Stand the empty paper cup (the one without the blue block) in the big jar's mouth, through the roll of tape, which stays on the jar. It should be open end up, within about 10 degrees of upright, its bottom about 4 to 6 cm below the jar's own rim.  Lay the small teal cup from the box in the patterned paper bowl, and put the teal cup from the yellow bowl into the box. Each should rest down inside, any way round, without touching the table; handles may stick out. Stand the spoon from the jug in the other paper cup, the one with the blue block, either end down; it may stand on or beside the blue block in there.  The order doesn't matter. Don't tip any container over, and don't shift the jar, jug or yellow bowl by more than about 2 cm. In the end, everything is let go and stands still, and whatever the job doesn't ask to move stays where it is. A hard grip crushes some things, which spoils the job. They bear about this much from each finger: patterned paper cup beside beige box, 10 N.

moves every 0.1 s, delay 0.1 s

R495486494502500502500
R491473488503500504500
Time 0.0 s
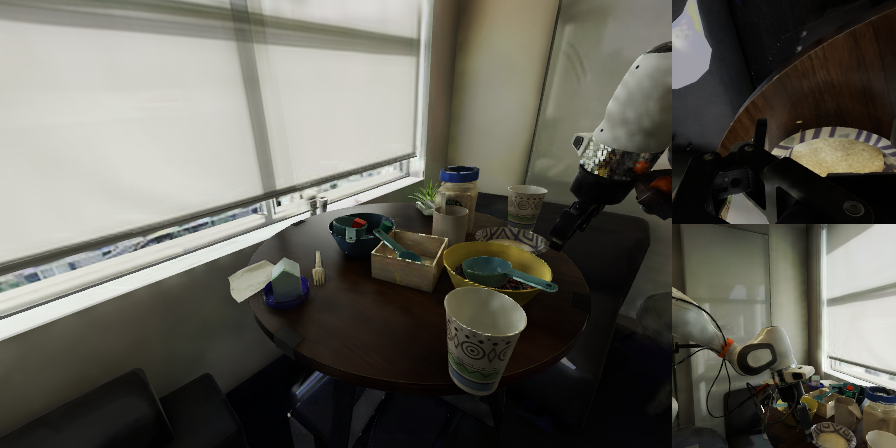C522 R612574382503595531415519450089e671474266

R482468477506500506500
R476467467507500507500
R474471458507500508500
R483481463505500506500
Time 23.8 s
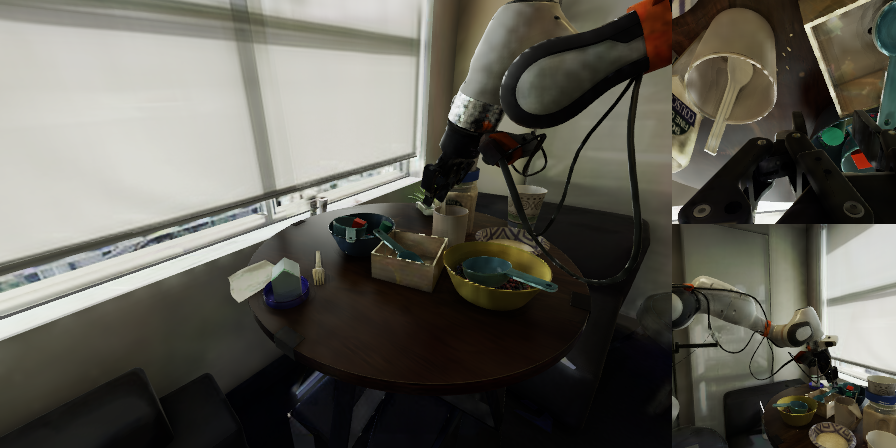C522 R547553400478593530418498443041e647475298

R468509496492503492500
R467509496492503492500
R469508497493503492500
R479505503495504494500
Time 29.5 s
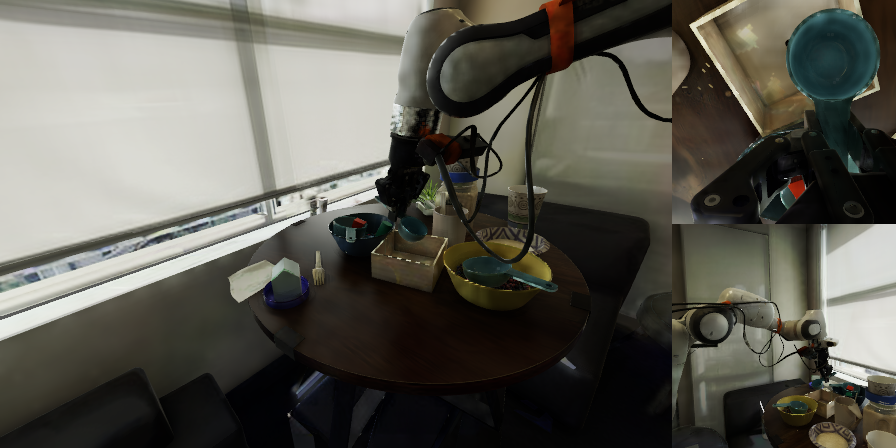C522 R527557392487598513418496444022e633484313

hold
hold
R497500502
R496500502
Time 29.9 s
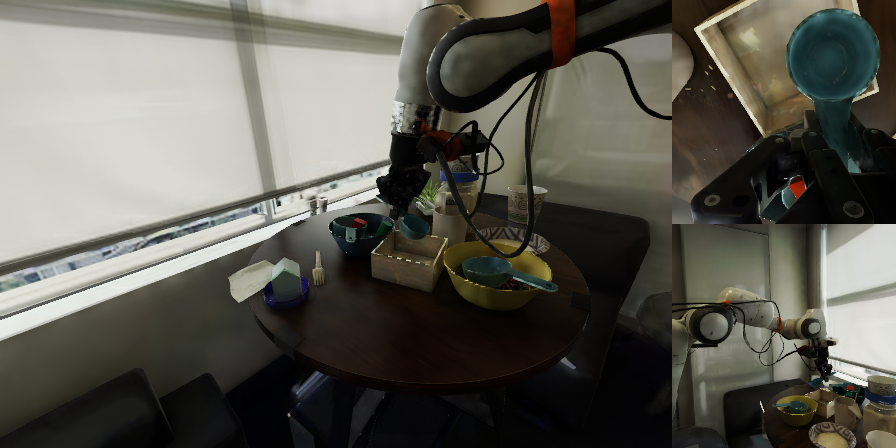C522 R527556392488599512417496444022e633484313

R496500502
R496501501
R497500500
hold
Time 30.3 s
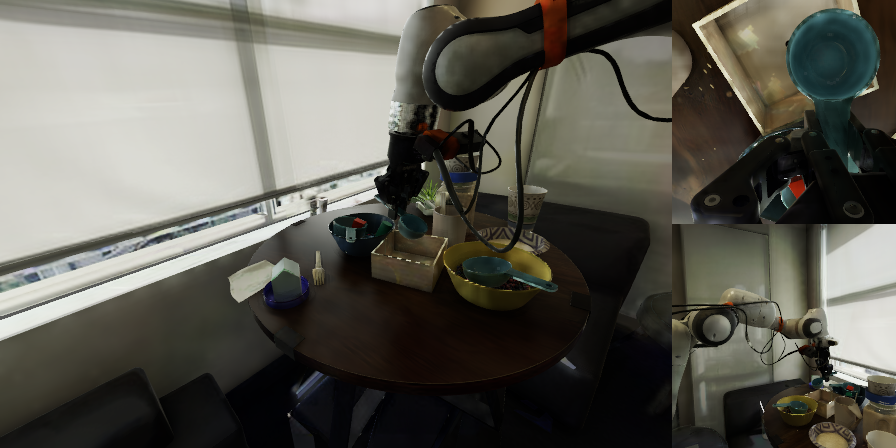C522 R526556392488599511417496444022e632485314

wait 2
R502500500
R502500500
R502500500
R516499504499500498490
R531498507498499497490
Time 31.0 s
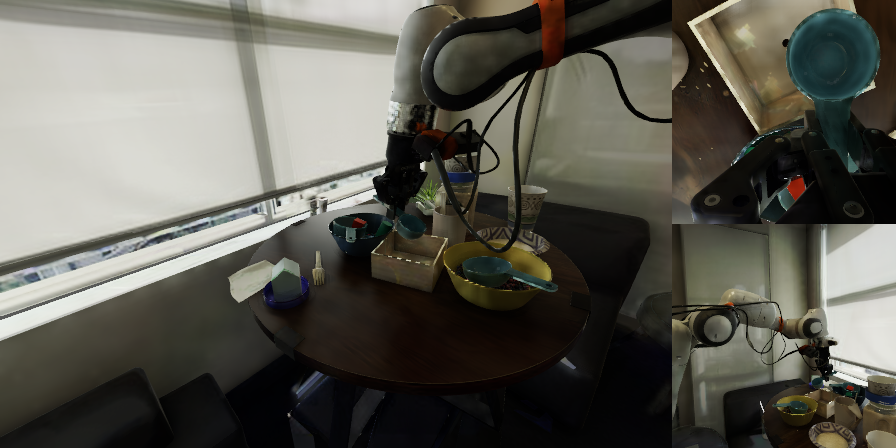C522 R526556392488599510418496444022e632485314

R543495510498498496490
R551493511497497495490
R554493509497497495490
R555494507497497495490
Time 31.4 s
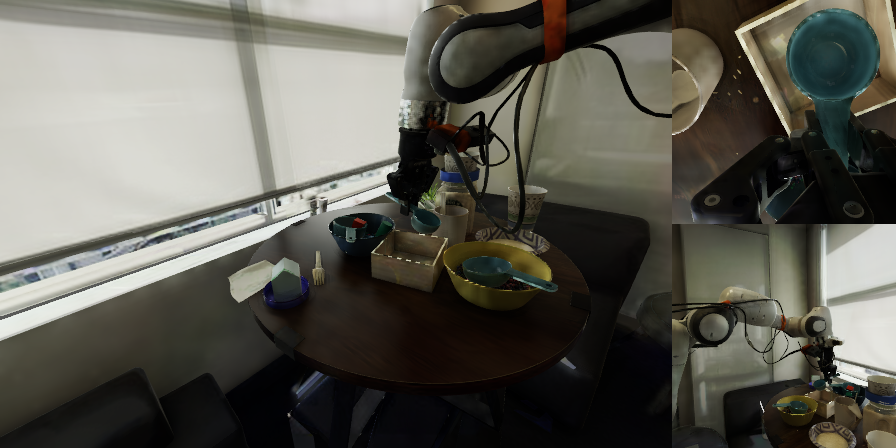C522 R536555396492599507418498442022e634485314

R555496505497497495490
R554497504497497495490
R555498504497497494490
R555500504497497494490
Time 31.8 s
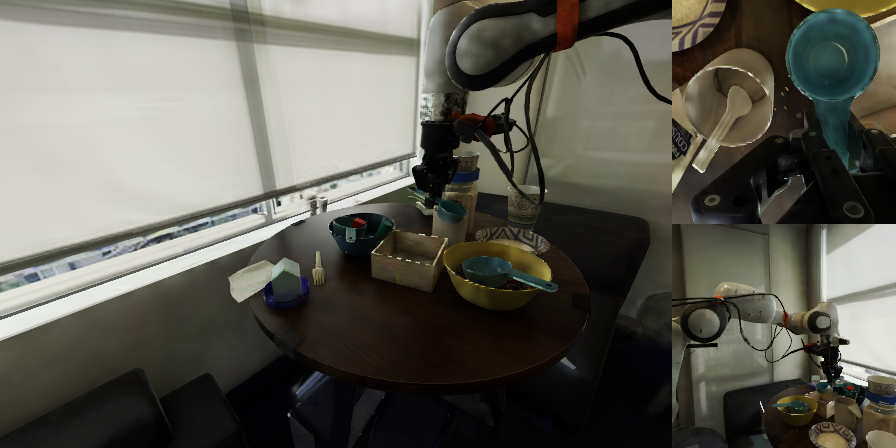C522 R550554400498600504420500440022e638483313

R554501504497497494490
R554505504497497494490
R553507505497497495490
R553510505497497495490
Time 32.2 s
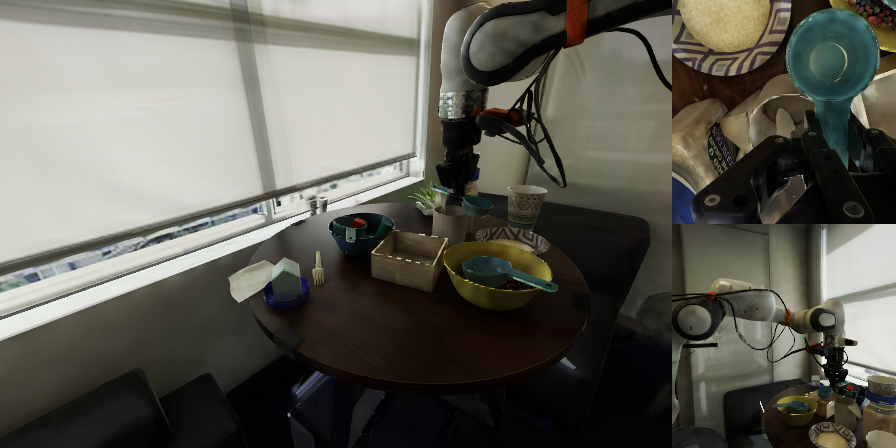C522 R565554403504600500422503438022e641481313

R551516504497497495490
R549522504498497494490
R546526503498497494490
R543531503498497494490
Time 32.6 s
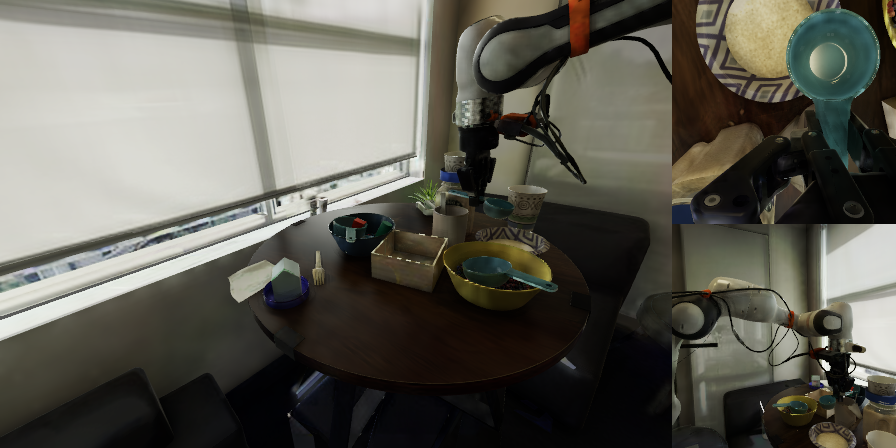C522 R578559406509600495424504435022e643481313

R539533503499497494490
R533533504500497495490
R524527505501497496490
R516526505502498497490
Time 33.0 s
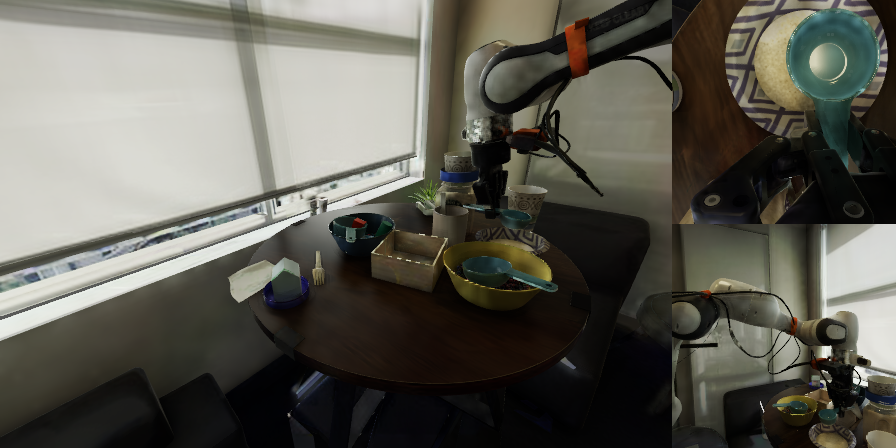C522 R588567406514599491425505434022e645481314

R511524504503498499490
R508524503503498499490
R507523503503498499490
R507520503503499499490
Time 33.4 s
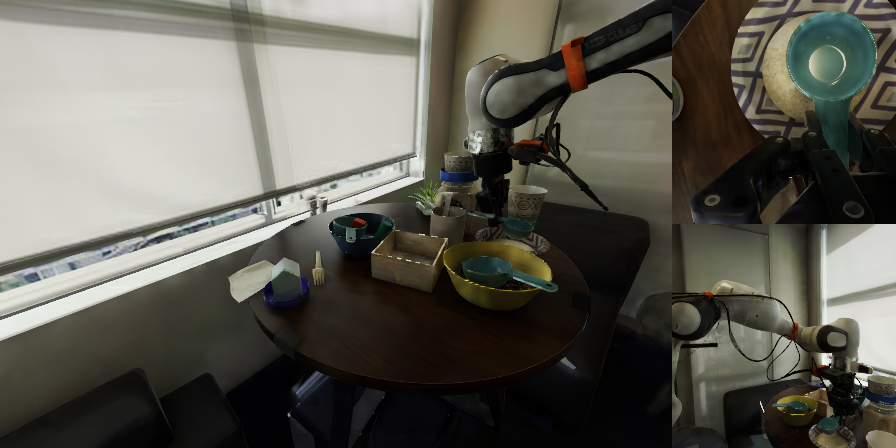C522 R590573407515598491426506433022e645481315

R506517503
R506515504
R506514505503499500490
R506514505503499500490
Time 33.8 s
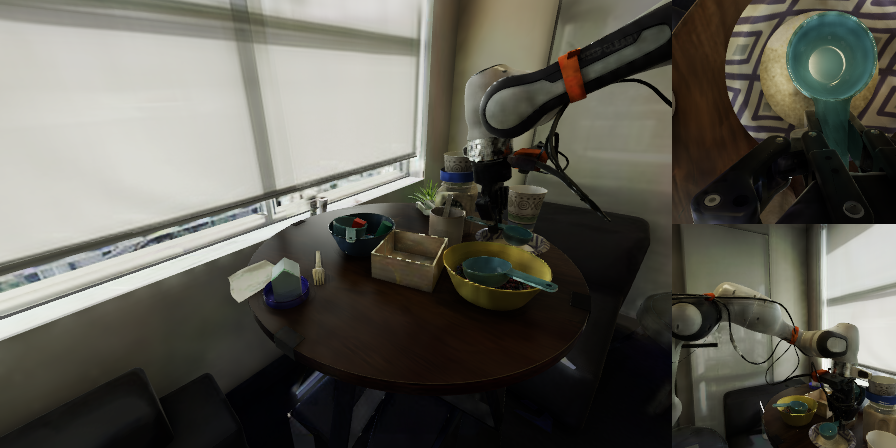C522 R590576407516598491426506433022e645482315

R507515504
R507514503
R508514502
R508513501501500499518
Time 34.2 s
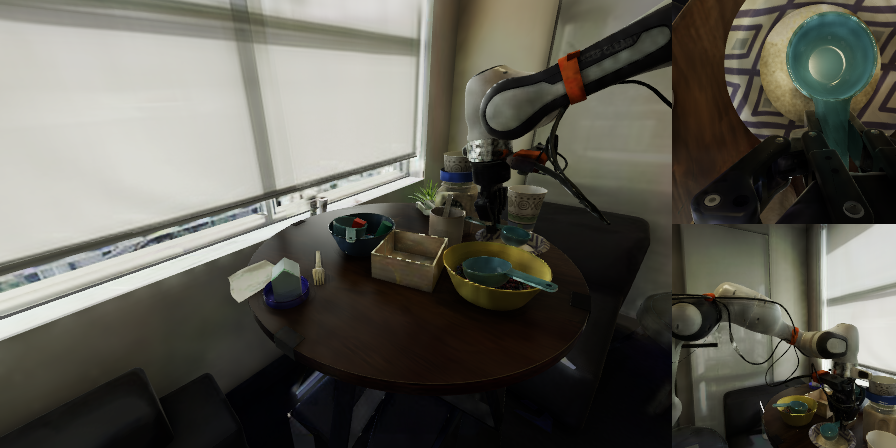C522 R589577407515599492426506433022e645482315

R508513501501500499519
R508513501501500499519
R508513501501500499510
R508512500
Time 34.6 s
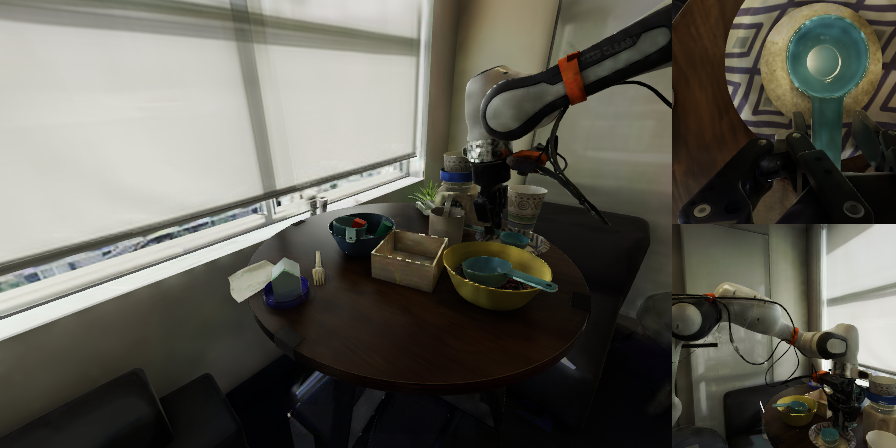C522 R590577408515599493426506432041e645482315

R508510499
R507508499
R507508499
R507508498
R507508498
R507508498
R507508498
R507507498
R507508498
R507507498
R507507498
R507507498
R507507498
R507508498
R507507498
R507507498
R507508498
R507507498
R507507498
R507493498
R506478497
R501463484501502500500
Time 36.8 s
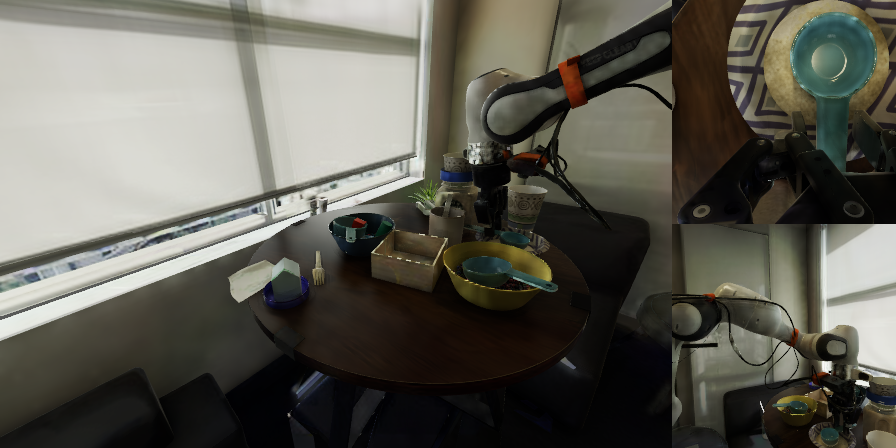C522 R590578408515599493427507432041e645481315

R494449472502503501500
R487452460503504503500
R481461450504506505500
R481474445504507505500
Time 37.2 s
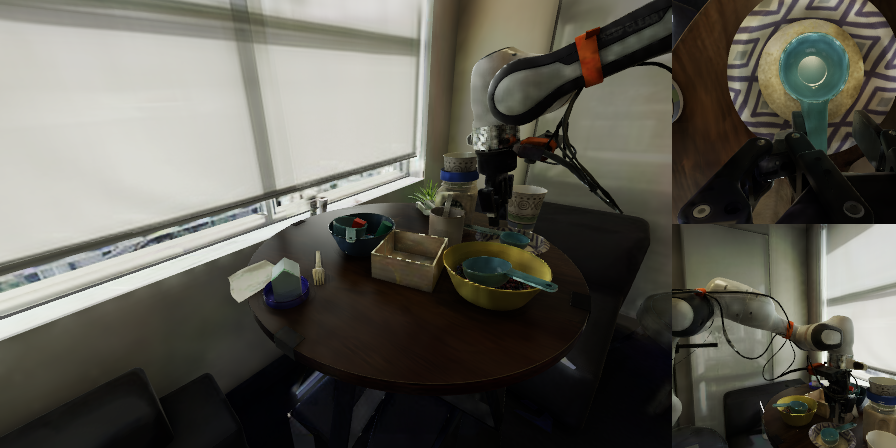C522 R589569403514599494425507434041e647479309

R483482443504507505500
R484486445505507505500
R484487448505507505500
R484487448505507506500
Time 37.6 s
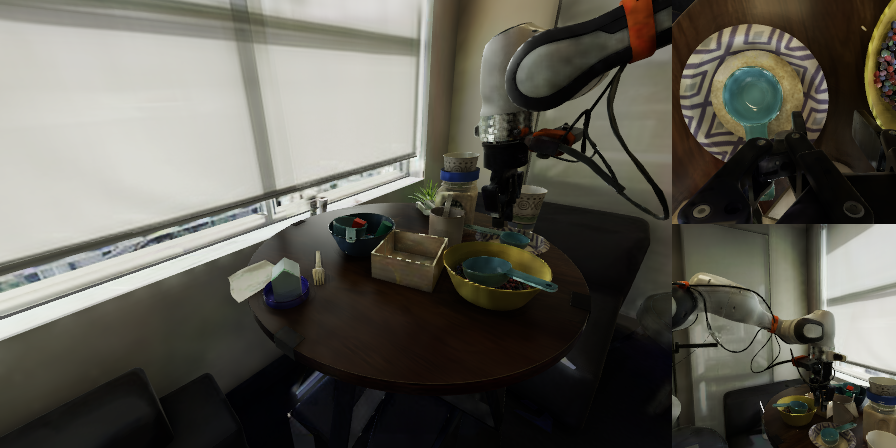C522 R583564389510599496422505438041e650475298

R484486448506507506500
R484486449506508506500
R484486449506508506500
R485486452506507506500
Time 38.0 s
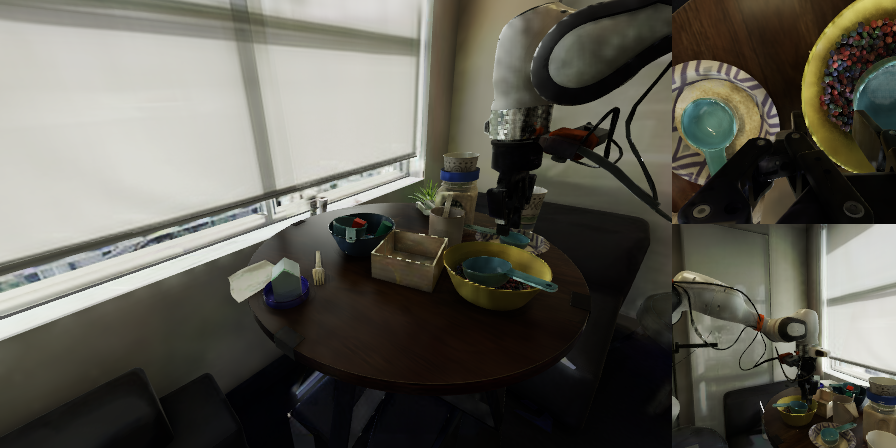C522 R578562375506600499419504442041e653473288

R487487457505506506500
R489489464505506505500
R493491475504505504500
R494492479503504504500
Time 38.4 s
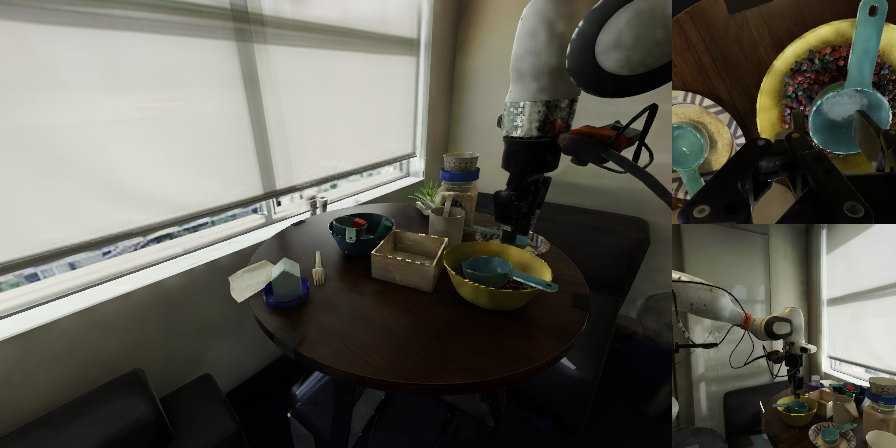C522 R574560364502600502416503446041e657472279

R494493481503504504500
R493493482502504504500
R493492482503504503500
R493492483503503503500
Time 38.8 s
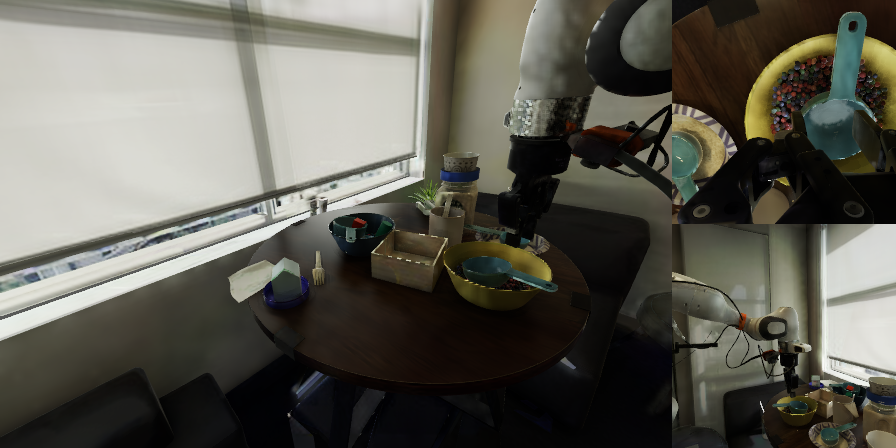C522 R573559360501600503415502447041e658472275

R492492484503503503500
R493492484502503503500
R493493485502503503500
R494493488502503503500
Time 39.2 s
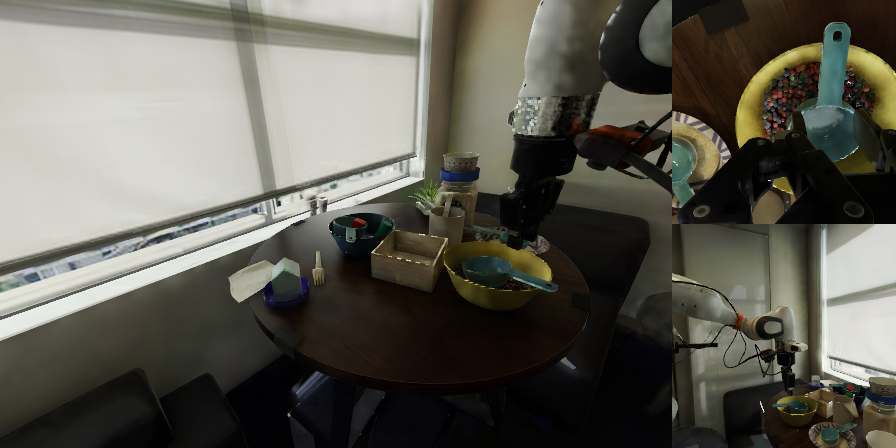C522 R572559357500600504414502448041e659472273

R495494490502503503500
R496494492502502503500
R496494493502502503500
R496494494501502502500
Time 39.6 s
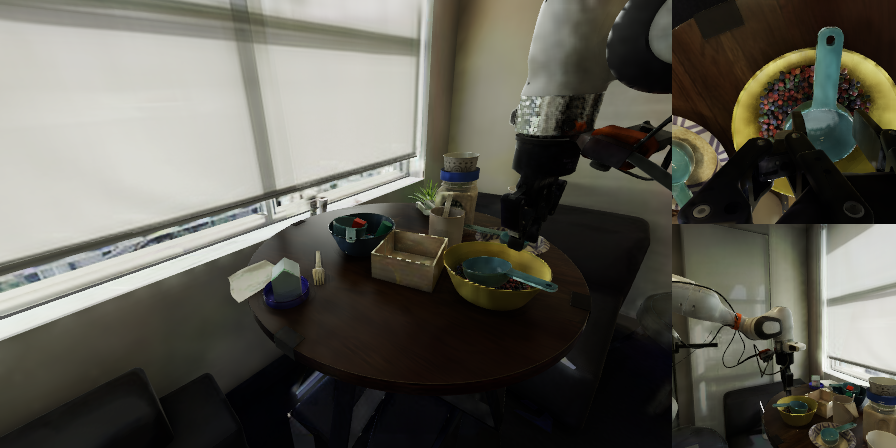C522 R571558356499600504414502449041e660473272

R496494494501502502500
R497495494
R498496496
R499498498
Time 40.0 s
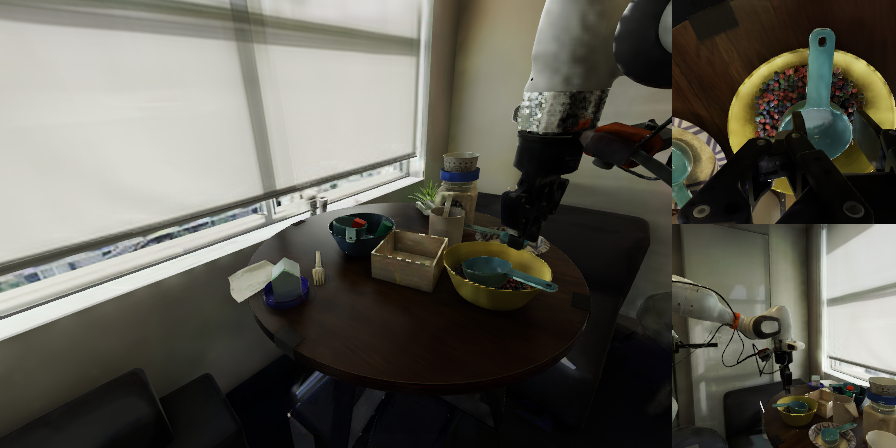C522 R571557354498600505413501450041e660473271

hold
hold
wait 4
R500516501
R499531500
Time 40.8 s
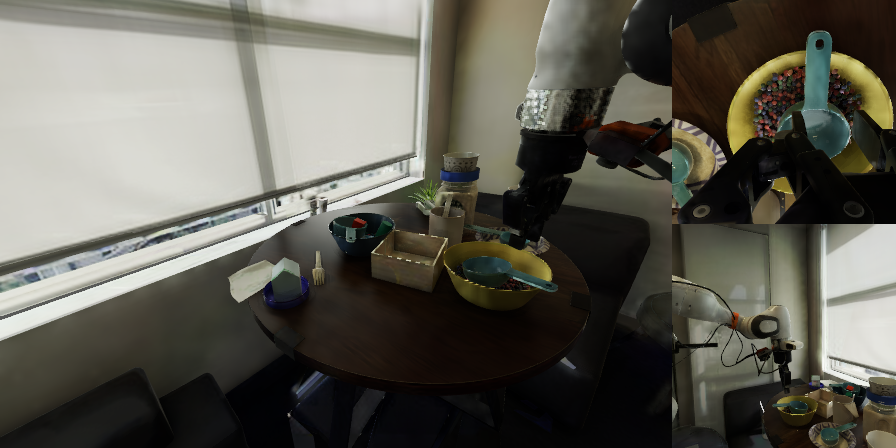C522 R571557354498600506413501451041e661473270

R500531500
R499536499
R498538500
R498534500
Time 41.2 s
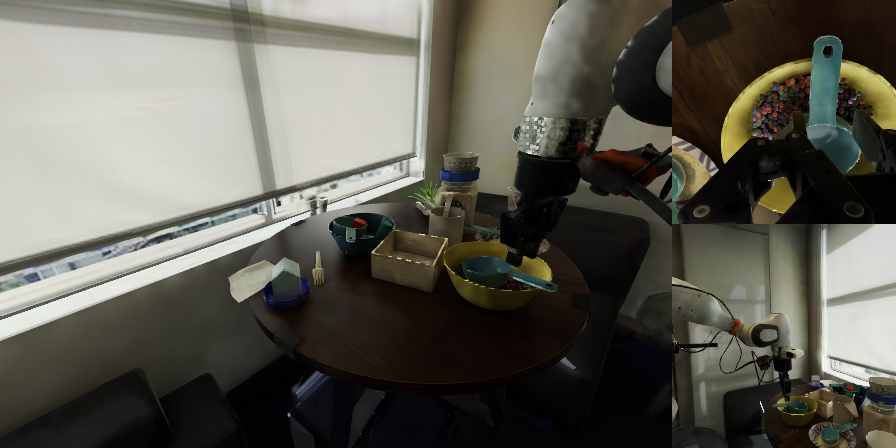C522 R571566354497600506413501451041e660473271

R498530500
R499518500
R499509500
R499503501
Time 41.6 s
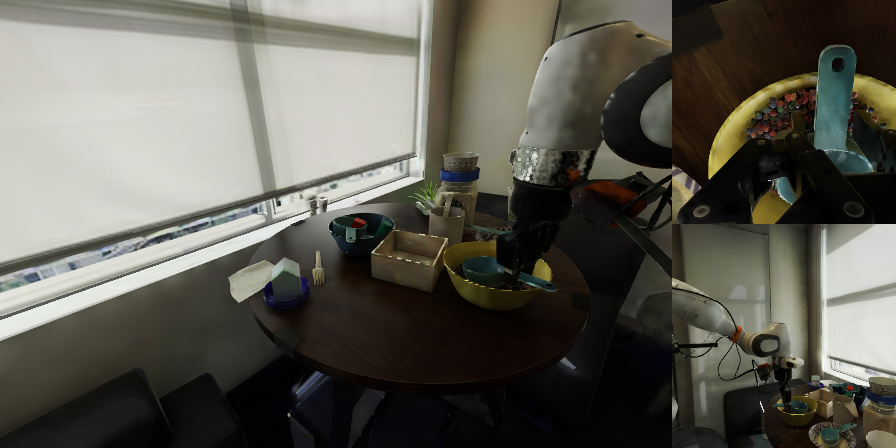C522 R571574354497600505413500451041e658472274

hold
R498500501501499499460
R498500500501499499460
R499500501501499499463
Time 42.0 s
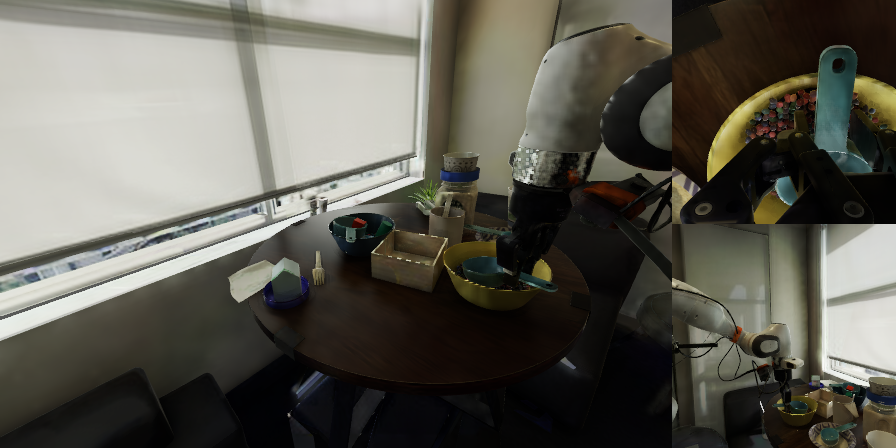C522 R571575354497600505413500451032e658472274

R499500501501500499473
R500500502501500499479
R500500502500500499479
R500500501500500500479
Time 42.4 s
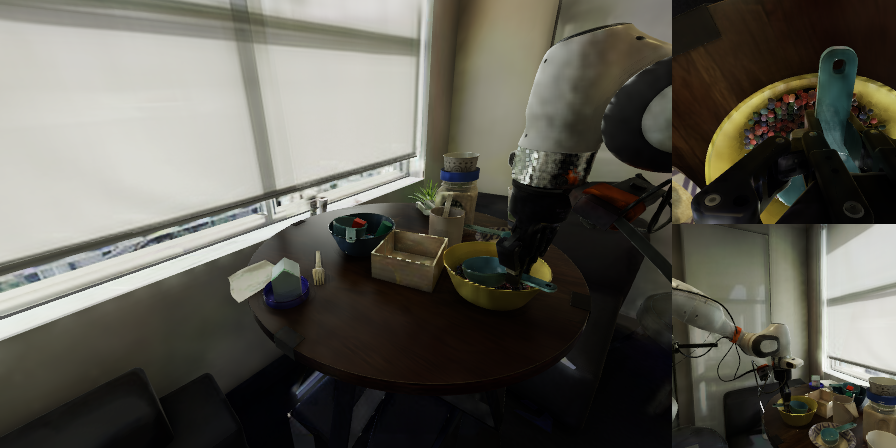C522 R570575353498600506413501451022e658472274

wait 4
R500489501
R500477501
R500458501
R502444500
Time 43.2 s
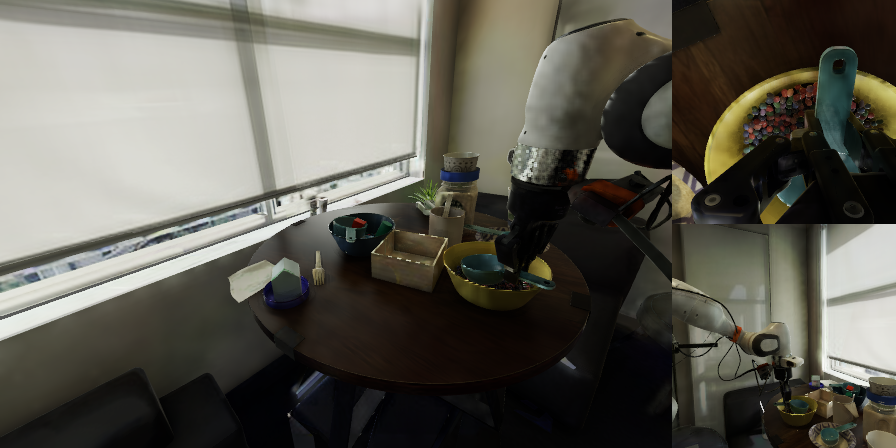C522 R570572354497600506413501451022e658472273

R504440498
R505443496
R506462495
R506478495
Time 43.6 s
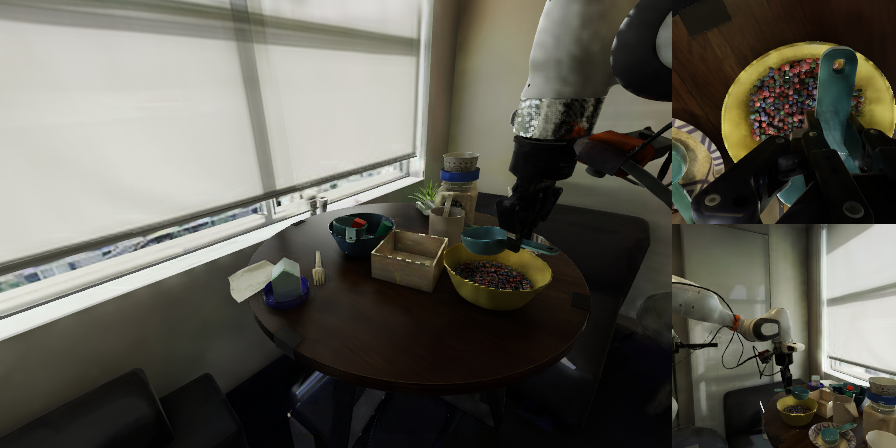C522 R569558355497600507413501452022e660473271

R506490495
R506495495
R505495495
R505495495
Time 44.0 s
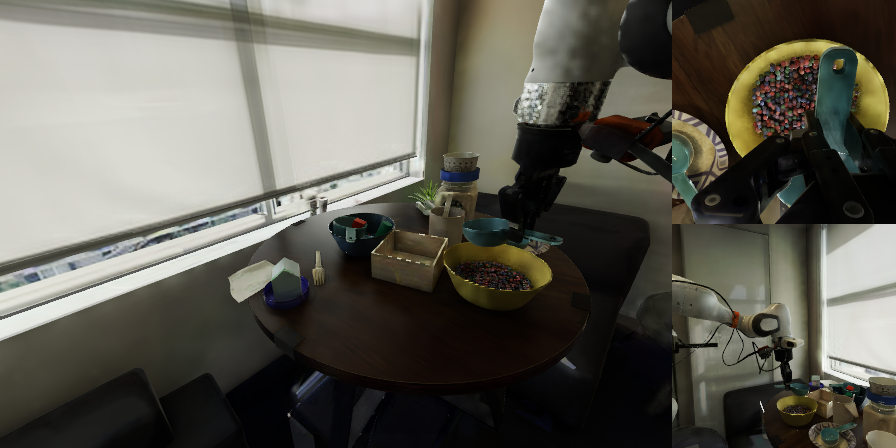C522 R569555355497600507412501452022e660473270

R504495496
R503495496
R502496497
R500498498
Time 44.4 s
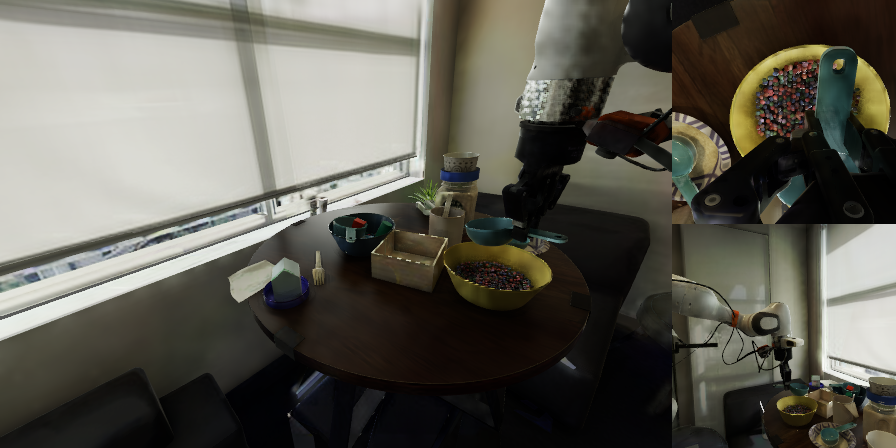C522 R570554354498600506413501451022e661473270

hold
R499501499
R499502499
hold
